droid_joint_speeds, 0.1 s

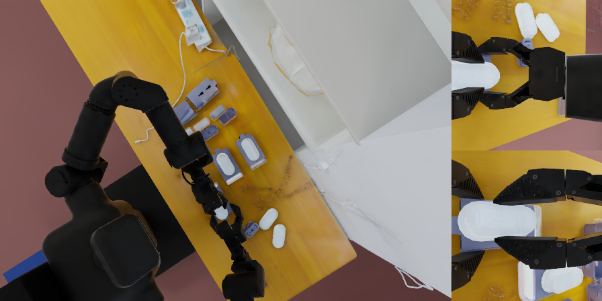R joints -54 -80 83 -139 -39 33 29, 277 -120 22, 2 57 -82, 100 -4 0, 76. L joints 68 150 52 -127 88 19 1, 273 -94 92, -2 -63 -77, -100 2 1, 37. Camera 382 42 1287, 3 3 -100, 85 -53 1

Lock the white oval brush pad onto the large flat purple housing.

[0.00, 0.00, 0.00, 0.00, 0.00, 0.00, 0.00, 0.68, 0.09, 0.05, -0.04, 0.04, -0.05, -0.03, 0.04, 1.00]
